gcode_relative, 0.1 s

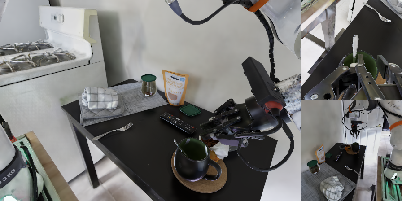R 413 -310 193, -30 68 -67, 86 50 13, 24. Camera 88 -417 480, 62 58 -53, 69 -72 1

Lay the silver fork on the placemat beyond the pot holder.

G91 G1 X-4.3 Y22.8 Z1.3 A-2.0 B-1.8 C2.0 S23.9
